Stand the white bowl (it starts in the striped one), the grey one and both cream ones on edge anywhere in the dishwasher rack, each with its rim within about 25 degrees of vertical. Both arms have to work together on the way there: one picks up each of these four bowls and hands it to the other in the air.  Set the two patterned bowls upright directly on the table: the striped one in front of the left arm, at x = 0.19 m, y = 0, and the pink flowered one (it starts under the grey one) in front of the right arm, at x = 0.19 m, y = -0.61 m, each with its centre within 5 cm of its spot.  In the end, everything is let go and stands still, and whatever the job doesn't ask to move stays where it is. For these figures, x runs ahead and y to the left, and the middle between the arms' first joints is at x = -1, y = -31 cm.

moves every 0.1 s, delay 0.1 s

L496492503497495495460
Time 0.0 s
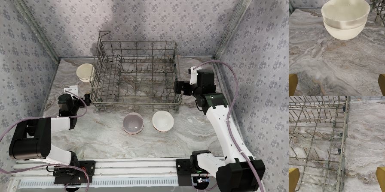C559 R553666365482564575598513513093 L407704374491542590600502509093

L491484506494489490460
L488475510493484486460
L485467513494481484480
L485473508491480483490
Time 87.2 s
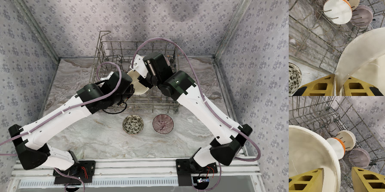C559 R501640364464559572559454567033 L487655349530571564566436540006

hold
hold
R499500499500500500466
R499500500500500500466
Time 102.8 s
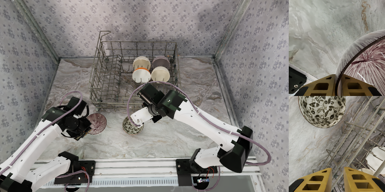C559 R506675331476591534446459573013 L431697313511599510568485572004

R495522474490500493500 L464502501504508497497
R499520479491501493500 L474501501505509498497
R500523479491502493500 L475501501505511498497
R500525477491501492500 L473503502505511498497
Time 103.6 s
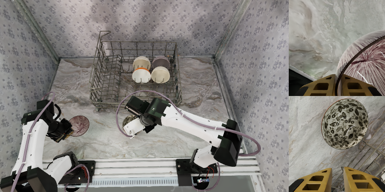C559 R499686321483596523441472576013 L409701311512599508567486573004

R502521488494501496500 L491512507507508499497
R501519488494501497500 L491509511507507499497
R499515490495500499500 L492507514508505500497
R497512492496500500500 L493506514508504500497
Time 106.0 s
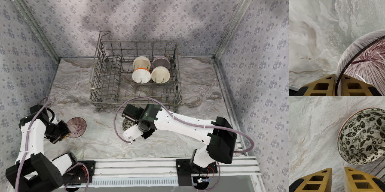C559 R499696316488598515440481578023 L404708313514598513572481567004

R488531502499500500511 L500510499
R488522502 L499507501
R488516503 L498505502
R490513504501500503500 L498505503
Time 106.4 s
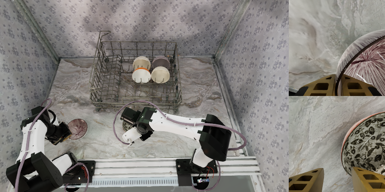C559 R497704316490599514440483578033 L404710312515598512572481567004

R493515504 L499506501
R495515503 L500506501
R494512504 L500505500
R495510504 L500504501
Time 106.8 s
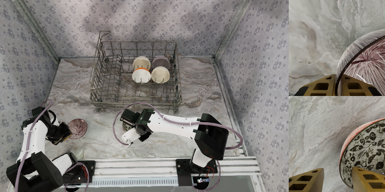C559 R496709316489598514440482578033 L404712312514598513572481567004

R495509504 L500504501
R497509503 L500505501
R497510503 L500505500
R498507503 L500504500
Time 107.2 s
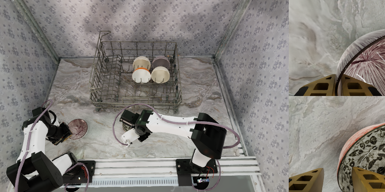C559 R495712317488598514440482578033 L404712312514598513572481567004

R499505503 L500503500
R499502502 L500503500
R500502502 L500503500
R500501502 L500502500
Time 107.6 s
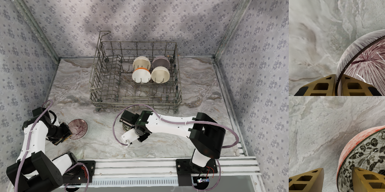C559 R494713317488598514440481578033 L404713313514598513572481567004

R500501502 L500501500
R501501502 L500501499
hold
hold
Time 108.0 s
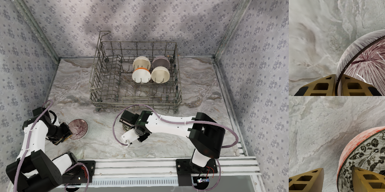C559 R494713317488598514440482578033 L404713313515598513572480567004

hold
R499500500500499501466 L500501499499500500531
R499500500500499501466 L500501499499500500531
R500500500500500500488 L500500499500500500521
R502501498
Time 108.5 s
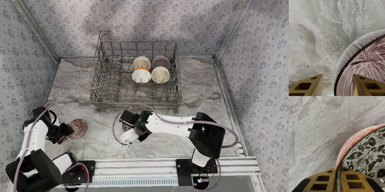C559 R493713318487598515441480578003 L404713313515598513572480567034

R503501498
R503501498
R502501499
R501501499
R502501499
R502501499 L500498499
R502501499 L499496499
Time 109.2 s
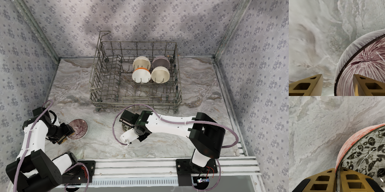C559 R493713318487598515441480578003 L404713313515598513572480566034

R501489498 L499494498
R501477497 L499492498
R504462496500501500497 L500491498
R505450497500504500497 L500489499
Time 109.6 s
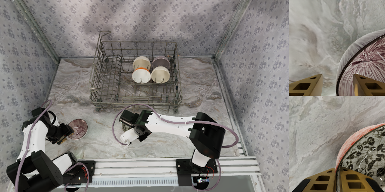C559 R495711316490599512440484578003 L403713312514598513572480567034

R502443499502505503497 L499488500
R513445498504510505497 L498486501
R527453494504513505497 L498485501
R537461491504515504497 L499485500
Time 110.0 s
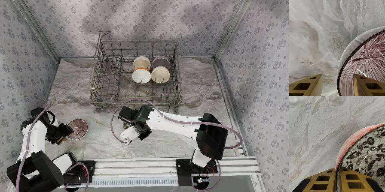C559 R498700315491599512444485581003 L403711312515598513572480567034

R543476491504518502497 L499485500
R547488492503520501497 L499485499
R546494495504521501497 L499485500
R546495499505522502497 L498484500
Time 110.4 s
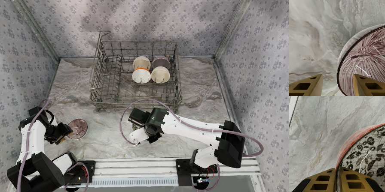C559 R511698310493599511455488589003 L403709312514598513572480567034

R544494501506522502497 L499483499
R541494503507521502497 L499484499
R542494506507521501497 L499484499
R544495508507522501497 L499484499
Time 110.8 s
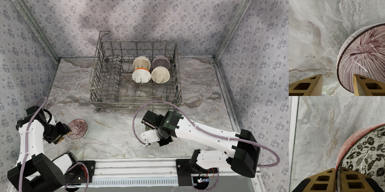C559 R524700308495599511472488595003 L402706312514598514572480567034

R543495509508521501497 L499485499
R544494511508520500497 L499485499
R545494513508519499497 L499484498
R545494514507518499497 L499484499
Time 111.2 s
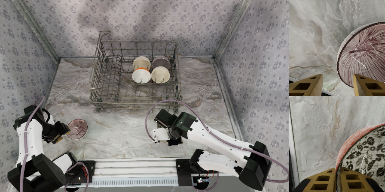C559 R537701309497599513494487599003 L402703311514598513572480567034

R547496514507516498497 L499484499
R546496514507513498497 L500485498
R542497513506510498497 L500485498
R531496511506505498497 L500486499
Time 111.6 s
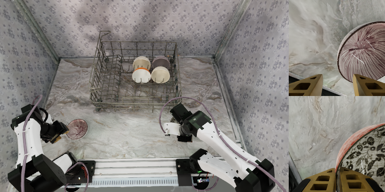C559 R552702313501599514515486598003 L401701311514598513572480567034

R522500509506502498497 L500487499
R516504507506500498497 L500488499
R513505508507500499497 L500489499
R510503511508501500497 L500489500
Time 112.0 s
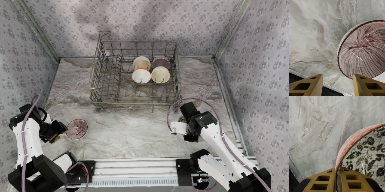C559 R559706312505599510518489598003 L401699311515598513572480567034

R506500516510500501497 L500489500
R504498517510500501497 L500489500
R504498517510500501497 L500490500
R505498516510501501497 L500490500
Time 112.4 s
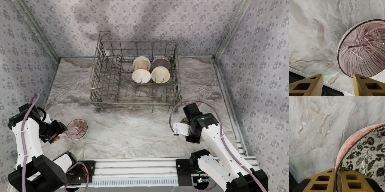C559 R561708312505599510520489597003 L401699310515598513572480567034

R505499516510501500497 L500490500
R503497515510501500497 L500490500
R501494516510500500497 L500491500
R501493516510500500497 L500492500
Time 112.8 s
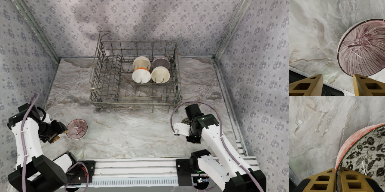C559 R562710312505599510521489597003 L401698310515598513572480567034

R501492515510500500497 L500492501
R501492514509500500497 L500492501
R501492513509500500497 L500493501
R502493512508501500497 L501496500
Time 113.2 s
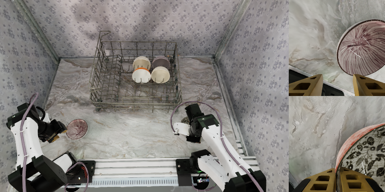C559 R562709314504599513520486597003 L401696311514598514572480566034

R502494509506501500497
R502496506504500499497
R501498504
R501498503
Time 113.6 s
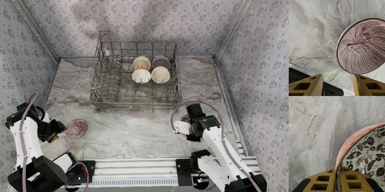C559 R562708316503598518521482596003 L401696310515598513572480567034

R501499502
hold
hold
R500503501
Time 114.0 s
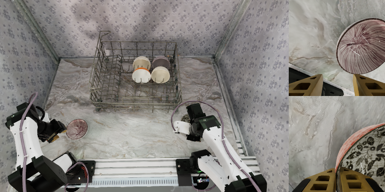C559 R562708316504598518521481596003 L401696310515598513572480567034

R500507500
R500510500
R500510498
R500510498
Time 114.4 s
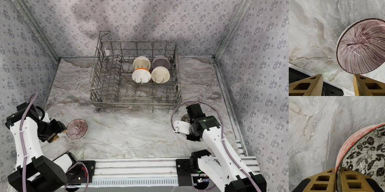C559 R562710317504598519521480596003 L401696310515598513572480567034

R500511498
R500513498
R500513497
R500509498
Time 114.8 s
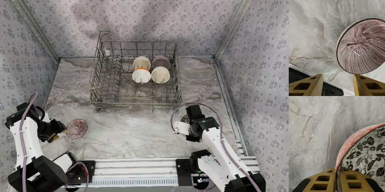C559 R562712317504598520521480596003 L401696310515598513572480567034

R500506498
R500505498
R500506497
R500506496
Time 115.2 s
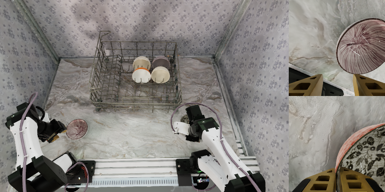C559 R562712317504598521521479596003 L401696310515598513572480567034

R500505496
R500505496
R500504495497501500497
R500504495497500500497
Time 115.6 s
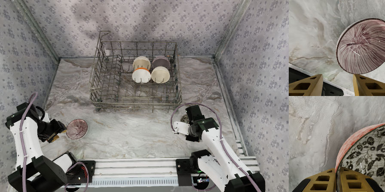C559 R562712318504598522521478595003 L401696310515598513572480567034

R500503495
R500503495
R500503495
R501503495
R501503495
R501502496
R501502496
R501502496
R501502497
R501502496
R501502497
R501502497
R501502497
R500502497
R501502497
R501502497
R501502497498501500531
R500501497498500500531
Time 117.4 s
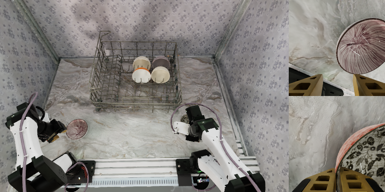C559 R562713317504598521521478595012 L401696310515598513572480567034

R500499499499500500521
R499495503
R499494503
R499495503
R499495503
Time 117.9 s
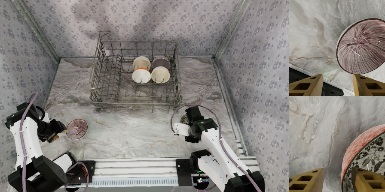C559 R562714316505598519521480596033 L401696310515598513572480567034

R499495503
R498481500
R498468497
R497453491
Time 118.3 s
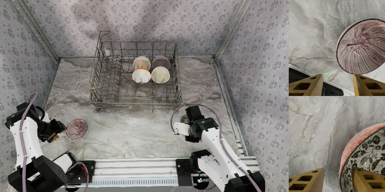C559 R562710317504598520520480596033 L401696310515598513572480567034

R497446485
R500463483
R503484484496502499500
R504501486495502498500
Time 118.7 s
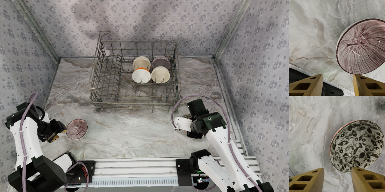C559 R561696316503598522520478596033 L401696310515598513572480567034

R503503491497502499500
R502502496
R501501497
R501501498
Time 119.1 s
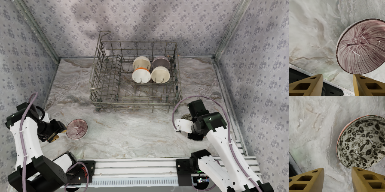C559 R561696314504598519521481596033 L401696310515598513572480567034

hold
hold
R501502499
R500502499
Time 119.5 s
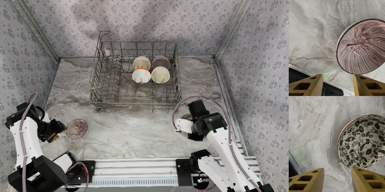C559 R561696313503598520522480596033 L401696310515598513572480567034

R500502499
R500502499
hold
hold
hold
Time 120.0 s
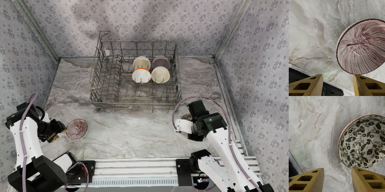C559 R561696313503598519521481596033 L401696310515598513572480567034

hold
hold
hold
hold
